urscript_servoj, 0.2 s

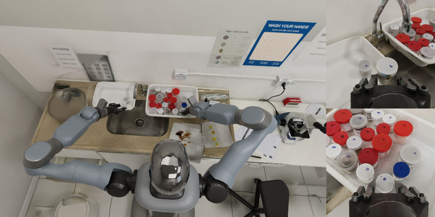R joints -113 -60 59 106 128 -16 9, 540 -101 53, 40 30 -87, 59 -81 -1, 42. L joints 81 18 -28 -106 -87 12 20, 518 318 106, 58 -46 -67, -61 -79 1, 35. Camera -110 22 1268, 48 2 -88, 6 -100 1
servoj([-1.9722, -1.0494, 1.0340, 1.8452, 2.2270, -0.2715, 0.1579]) # right
rq_move(152) # right
servoj([1.4058, 0.3139, -0.4917, -1.8427, -1.5162, 0.2145, 0.3408]) # left
rq_move(168) # left

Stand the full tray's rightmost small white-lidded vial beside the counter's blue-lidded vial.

servoj([-1.9740, -1.0517, 1.0357, 1.8420, 2.2284, -0.2721, 0.1577]) # right
rq_move(199) # right
servoj([1.6767, 0.3916, -0.7026, -1.6840, -1.6523, 0.1854, 0.2863]) # left
rq_move(217) # left
